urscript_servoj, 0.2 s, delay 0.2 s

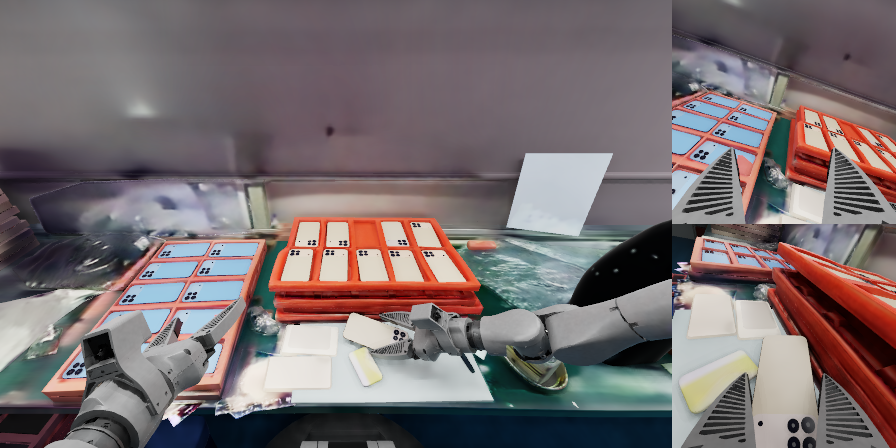R joints 12 -60 -144 -98 48 23 -3, 329 -90 36, 41 70 -58, 91 -36 21, 93. L joints 140 -18 -10 -167 -16 31 -12, 218 264 260, 93 1 -36, 12 -95 30, 119. Base. Camera -118 26 676, 84 0 -54, 0 -100 0
servoj([0.2159, -1.0413, -2.5217, -1.7155, 0.8369, 0.4066, -0.0489]) # right
rq_move(57) # right
servoj([2.4422, -0.3083, -0.1703, -2.9089, -0.2794, 0.5352, -0.2011]) # left
rq_move(2) # left
set_base([0.000, 0.000, 0.0000])

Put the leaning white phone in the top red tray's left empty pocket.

servoj([0.2281, -1.0548, -2.5288, -1.7417, 0.8334, 0.3954, -0.0518]) # right
rq_move(122) # right
